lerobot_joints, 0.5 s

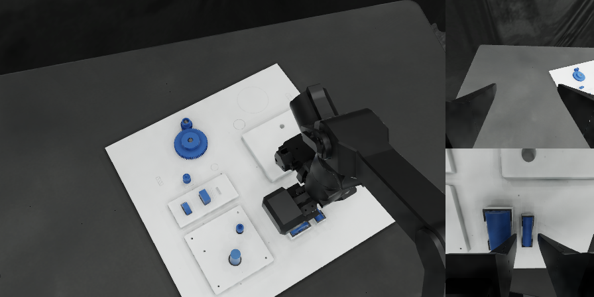R joints 2 111 80 -58 0 -13, 356 -240 43, 1 -1 -100, 27 -96 1, 29. L joints 0 70 74 -44 1 0, 354 252 291, 78 -1 -63, -1 -100 0, 86. Camera 156 -34 759, 43 -11 -90, -26 -97 -1
{"right_j1.pos": 1.8, "right_j2.pos": 111.3, "right_j3.pos": 79.7, "right_j4.pos": -58.0, "right_j5.pos": 0.3, "right_j6.pos": -13.4, "right_grip.pos": 34, "left_j1.pos": 0.2, "left_j2.pos": 69.7, "left_j3.pos": 74.5, "left_j4.pos": -43.9, "left_j5.pos": 0.6, "left_j6.pos": 0.5, "left_grip.pos": 100}

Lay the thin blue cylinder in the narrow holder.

{"right_j1.pos": 1.8, "right_j2.pos": 105.5, "right_j3.pos": 85.3, "right_j4.pos": -69.4, "right_j5.pos": 0.3, "right_j6.pos": -12.9, "right_grip.pos": 46, "left_j1.pos": 0.2, "left_j2.pos": 69.7, "left_j3.pos": 74.5, "left_j4.pos": -43.9, "left_j5.pos": 0.6, "left_j6.pos": 0.5, "left_grip.pos": 100}
